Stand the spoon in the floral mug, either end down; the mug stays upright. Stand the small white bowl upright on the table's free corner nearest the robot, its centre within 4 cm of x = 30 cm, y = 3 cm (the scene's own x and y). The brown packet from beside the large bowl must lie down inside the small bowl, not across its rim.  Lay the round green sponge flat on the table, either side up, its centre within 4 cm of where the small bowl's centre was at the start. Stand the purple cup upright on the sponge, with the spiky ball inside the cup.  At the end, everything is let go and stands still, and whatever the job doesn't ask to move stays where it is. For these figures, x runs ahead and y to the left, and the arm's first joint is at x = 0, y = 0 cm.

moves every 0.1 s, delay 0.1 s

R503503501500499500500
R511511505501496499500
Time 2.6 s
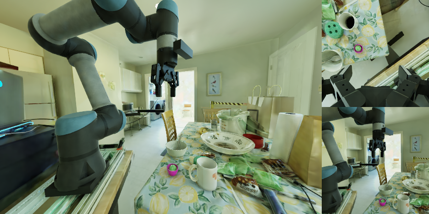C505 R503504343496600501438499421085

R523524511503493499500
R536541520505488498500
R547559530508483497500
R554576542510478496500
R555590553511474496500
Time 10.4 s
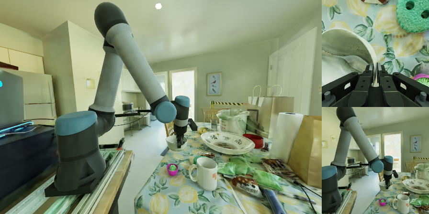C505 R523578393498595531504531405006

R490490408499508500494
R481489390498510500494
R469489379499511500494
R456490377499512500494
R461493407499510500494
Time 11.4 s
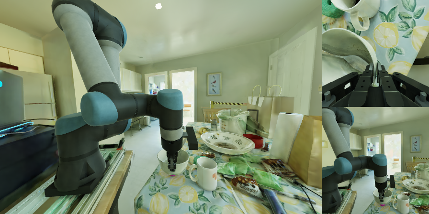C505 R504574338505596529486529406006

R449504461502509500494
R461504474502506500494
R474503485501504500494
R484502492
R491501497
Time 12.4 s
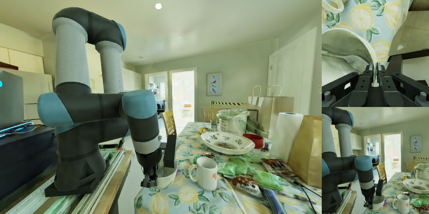C505 R491575328507595530479531407006

hold
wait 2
R500506500
R500512500
R500518500
R501522500
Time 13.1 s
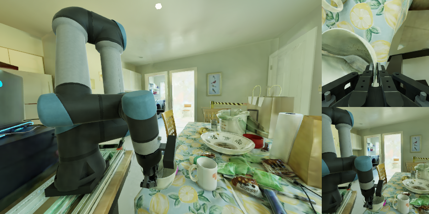C505 R491576328507595530478531407006

R501522500
R501522500
R500523500
R500524501
R500525501
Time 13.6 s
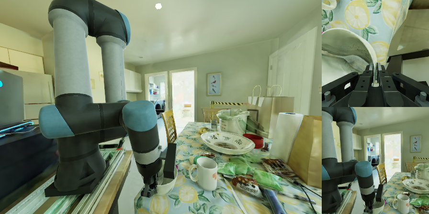C505 R491583328507595530478531407006

R500523501
R500517500500500500534
R500511500500500500534
R500506500500500500534
R500503500500500500534
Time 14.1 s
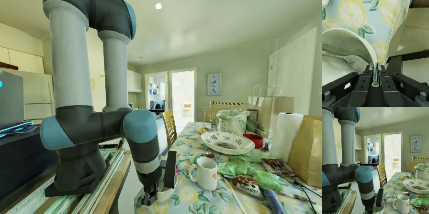C505 R491588328507595530479531407018

R500502500500500500522
R500501500500500500509
hold
hold
hold
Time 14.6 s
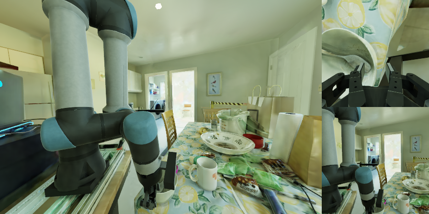C505 R491589328507595530478531407040

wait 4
R500494499
R500488497
R499483495
R499479493
R499477492
R499476491
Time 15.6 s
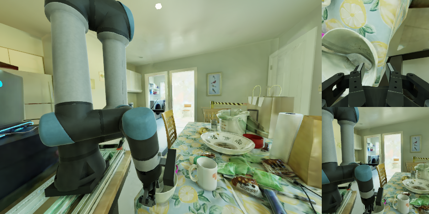C505 R490585327507595530478531407040

R499480492
R500480494
R500479496
R501477497
R501480498
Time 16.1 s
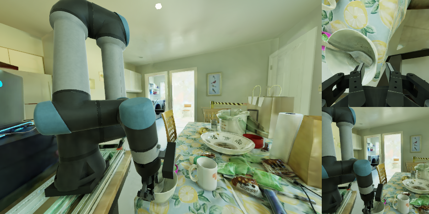C505 R490578326507595530478531407040

R501485498
R501490498
R501494498
R501497498
R501498498
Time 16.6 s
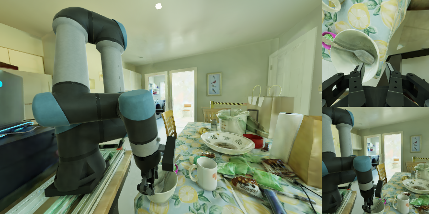C505 R490575326507595530478531407040

R500499498
hold
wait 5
R501500501500499501500
R503499503499496502500
R506498506499491504500
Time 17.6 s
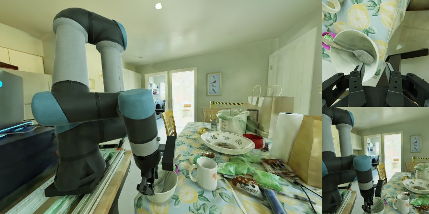C505 R490574325507595530479531407040

R509497510497485507500
R514497515496479510500
R519496519494473512500
R525495525492468514500
R530495531490463515500
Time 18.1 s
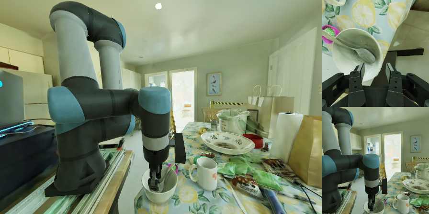C505 R494573329493596526495526403040

R535495539488460515500
R539495547486458514500
R542496555484457513500
R543496562483457511500
R541497568482458509500
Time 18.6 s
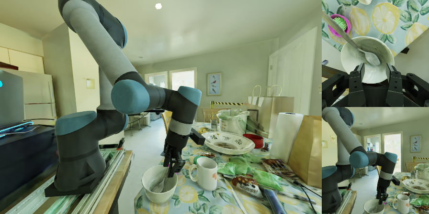C505 R505572341472596505533514407040

R538498571483460507500
R532499571484463506500
R526500567486468504500
R520500558488474503500
R513501545491481502500
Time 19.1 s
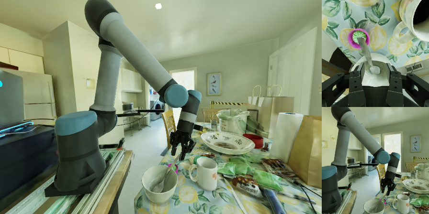C505 R516571361469592477566503425040

R508501530494488501500
R503501518497493501500
R501501510498496500500
R500501505
R499501503
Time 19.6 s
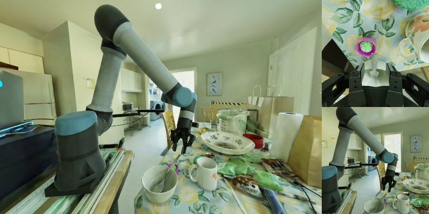C505 R518571368471591469573500432040

R499501502
R499501501
hold
hold
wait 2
R498506498500501500488
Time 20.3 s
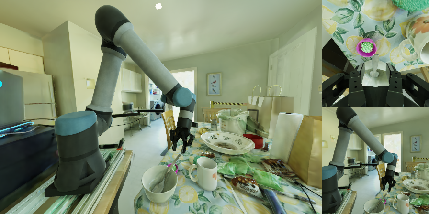C505 R518571368472591469574500432040

R496511496500501500488
R494516494500502501488
R493520492
R494517493
R494518492
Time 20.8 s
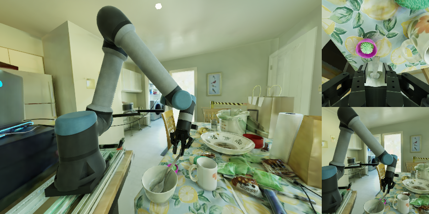C505 R517575367471590469573500432028

R494518492
R493520492
R493521491
R494518493
R496513494500501500472
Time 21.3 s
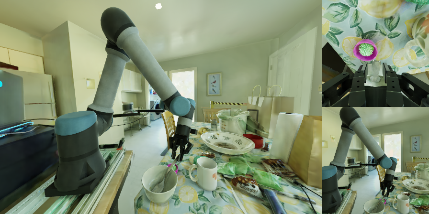C505 R515580365471590469573500431028

R497508496500501500472
R499504497500501500472
R499502498
R500501498500500500485
R499500499500500500485
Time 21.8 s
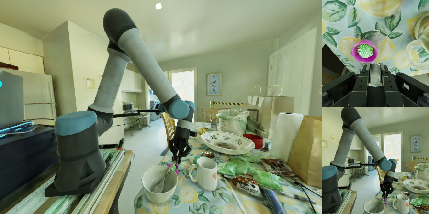C505 R514582364471591469572500431015

R499500499500500500485
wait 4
R500494499
R500488499
R500482499
R500477499
R501474500
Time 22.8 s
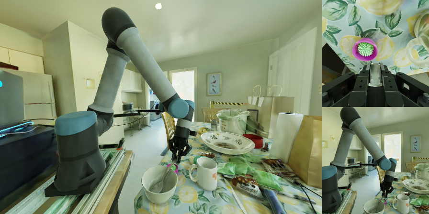C505 R514579364470590469572500431015

R501474500
R502473500
R502473500
R502473500
R502473500
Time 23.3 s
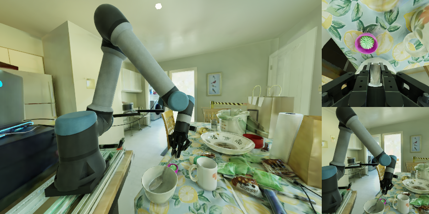C505 R513572364470590469572500431015

R502472500
R502473500
R502479500
R502485500
R502490500
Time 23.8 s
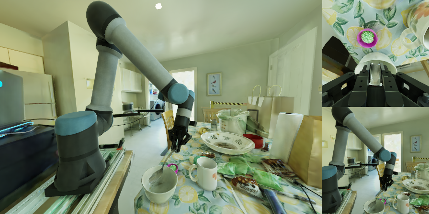C505 R513566364470590469572500431015

R502494500
R502496500
R502498500
hold
hold
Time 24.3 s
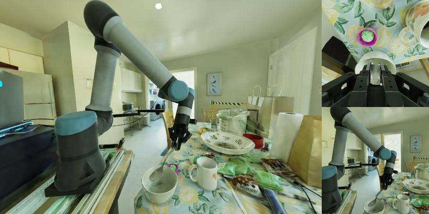C505 R514564364471590469572500431015

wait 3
R501501499500501499490
R504499498500504497490
R510496497499510494490
R517493495498516490490
R524489492497523486490
R532484490496530482490
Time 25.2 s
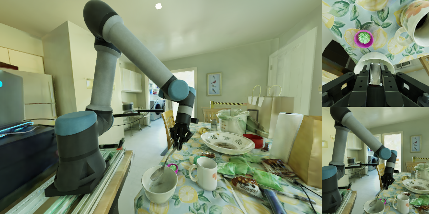C505 R517564363473592471566495425015

R539480487495536479490
R544475484495542476490
R548471480496546473490
R551468477497549471490
R552465475498552470490
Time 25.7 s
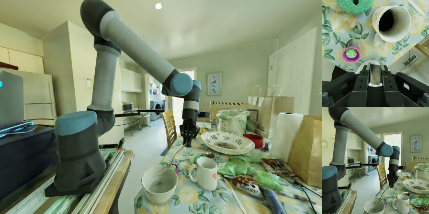C505 R529557358484595474528479406015

R552462473499553470490
R551460471500554470490
R549458470501553471490
R547458469502551472490
R543458470503548473490
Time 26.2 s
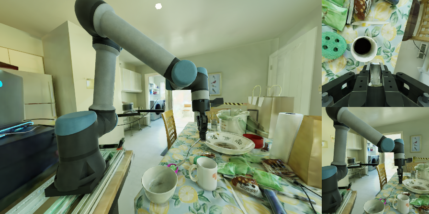C505 R544546350501597477468479408015

R539460471504545475490
R534463473504540477490
R528467476504534480490
R522472481504528484490
R516479486503520488490
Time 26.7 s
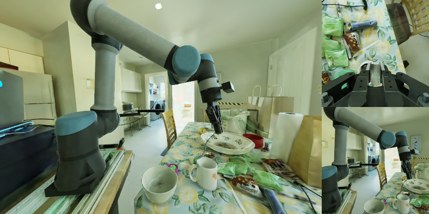C505 R555536342515596477429494430015

R510486491502513492490
R506491495501507496490
R503495498501504498490
R502496500
R501497500
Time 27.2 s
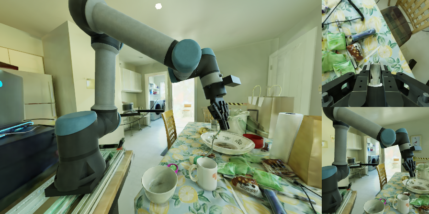C505 R557533339518596477422499438015

R501498501
hold
hold
hold
hold
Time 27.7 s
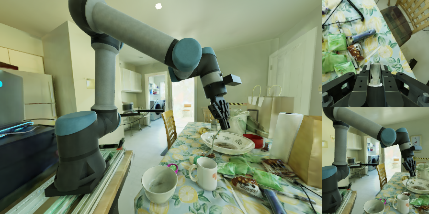C505 R558532339518596477421500438015

hold
R499506500
R500512500
R500518500
R499523500
R499527500
R499528500
R499525500
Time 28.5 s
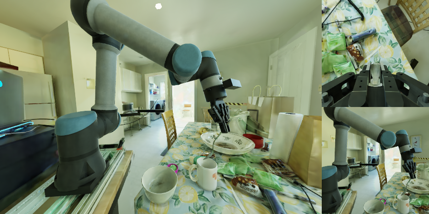C505 R558537339518596477421500438015

R499525500
R499526500
R499527500
R499528500
R499529500
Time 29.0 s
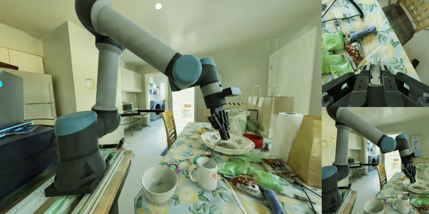C505 R558543339518596477421500438015

R499529500
R498526500
R499526499
R499526499
R500527498
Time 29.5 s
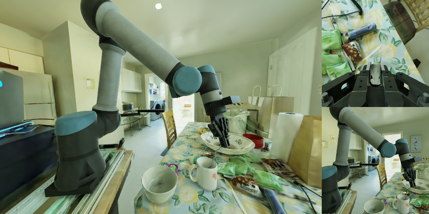C505 R558550339518596477421500438015

R501527497
R500523497
R500518498500500500527
R499512499500500500527
R499509499500500500527
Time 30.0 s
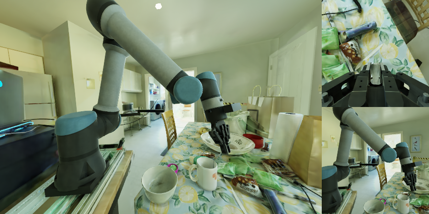C505 R558556339519596477421500438015

R498506499500500501527
R498505499500500501518
R498504500500500501505
R499503500
hold
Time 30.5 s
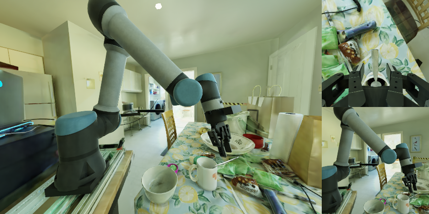C505 R558557339518596477421500438042

hold
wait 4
R499493501
R498487503
R497482504
R497478505
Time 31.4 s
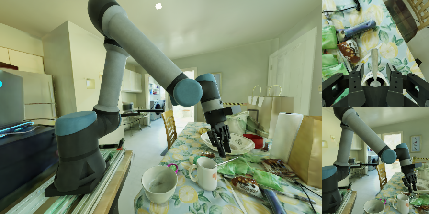C505 R558557339518596477421500438042

R496475506
R497475506
R496474507
R496474507
R496474507
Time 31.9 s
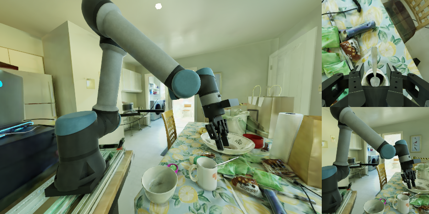C505 R556550340517596477421500438042

R496473507
R496473507
R497474506
R498480505
R499486504
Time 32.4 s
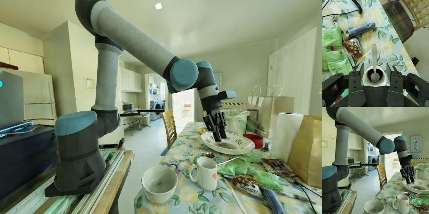C505 R555543342517596477421500438042

R500491503
R500494502
R500496501
R500497501
hold
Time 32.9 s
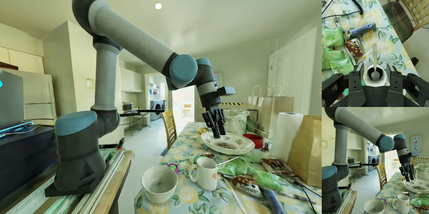C505 R555541343518596477421500438042

hold
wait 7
R501506504500497501500
R503519518502489504500
R505537537504479509500
R506557559507468513500
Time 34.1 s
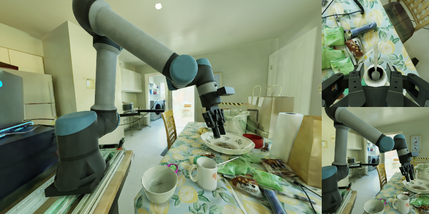C505 R555543345517596478424499435042

R504573577509458517500
R499582588511453518500
R494584590512452518500
R489577583511456516500
R489561566509465512500
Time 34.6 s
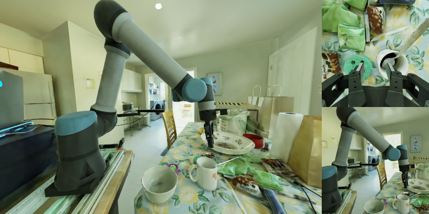C505 R556565368506600494460497408042

R491541545507476508500
R494524528504486505500
R497513515503493502500
R499506508501497501500
R500503504
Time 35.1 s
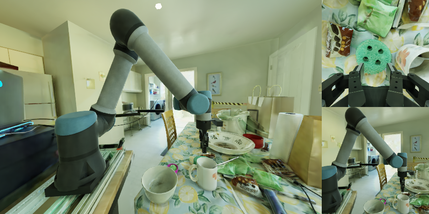C505 R553575379500600500479500402042

R500501503
hold
hold
hold
hold
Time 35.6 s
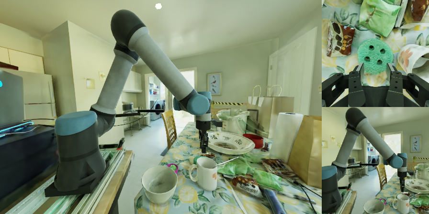C505 R553576380500600500479500402042

hold
hold
R500506499500500500460
R500512499500500500460
R500518499500500500460
R500522499
